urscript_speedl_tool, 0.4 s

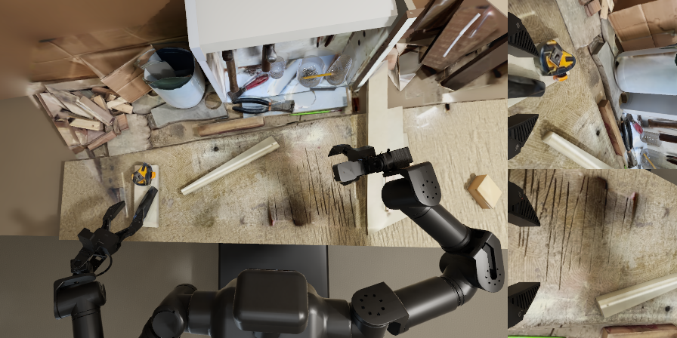R 194 1020 119, -36 93 1, -25 -11 96, 70. L -510 1077 -18, 32 57 75, 92 0 -39, 70. Camera 1201, -7 99 11, 100 7 0

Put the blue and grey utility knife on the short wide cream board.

speedl(in_tool([0.000, 0.000, 0.000, 0.00, 0.00, 0.00]), a=5) # right
rq_move(89) # right
speedl(in_tool([0.014, -0.002, -0.007, 0.00, 0.00, 0.01]), a=5) # left
rq_move(88) # left
